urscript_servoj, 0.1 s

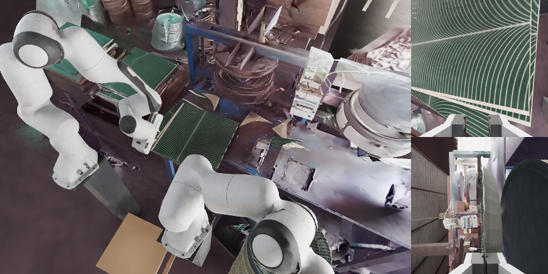R joints -82 55 -48 -116 70 51 -42, -89 -707 149, 100 5 -5, -5 0 -100, 2. L joints -1 9 -43 -157 97 153 -5, 259 38 115, 46 3 -89, -88 -6 -46, 20. Camera -232 -501 1121, 49 26 -83, 47 -88 0
servoj([-1.4379, 0.9538, -0.8343, -2.0247, 1.2226, 0.8937, -0.7291]) # right
rq_move(247) # right
servoj([-0.0189, 0.1650, -0.7563, -2.7315, 1.6999, 2.6766, -0.0928]) # left
rq_move(189) # left

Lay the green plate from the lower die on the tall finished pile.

servoj([-1.4394, 0.9701, -0.8267, -2.0195, 1.2313, 0.9091, -0.7327]) # right
rq_move(255) # right
servoj([-0.0193, 0.1619, -0.7564, -2.7330, 1.6993, 2.6759, -0.0923]) # left
rq_move(188) # left
